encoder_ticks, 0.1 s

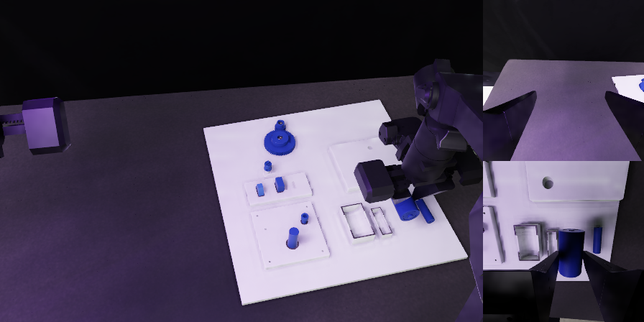R joints -12 99 74 -61 -2 -18, 319 -313 78, 8 1 -100, 11 -99 0, 27. L joints 1 69 74 -44 -1 -1, 348 254 286, 78 2 -62, 3 -100 0, 86. Camera -106 -10 735, 63 -5 -78, -10 -100 -1
1909,3173,2890,1358,2030,1840,27,2058,2828,2892,1543,2040,2040,86

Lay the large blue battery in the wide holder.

1983,3161,2860,1376,2036,1902,0,2058,2828,2892,1543,2040,2040,86
